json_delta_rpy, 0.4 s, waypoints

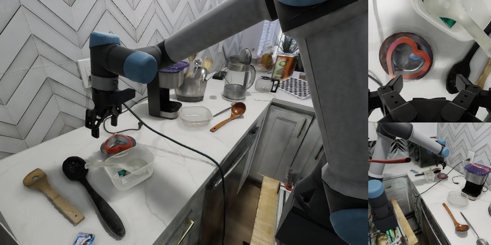R 658 252 128, 11 14 -98, -33 94 10, 85. Camera 143 507 472, 50 -70 -52, -80 -60 3

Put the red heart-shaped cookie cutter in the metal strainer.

{"arm": {"position": {"x": 1.0, "y": -0.3, "z": 1.4}, "rotation": {"roll": 0.0, "pitch": -0.2, "yaw": 0.0}}}
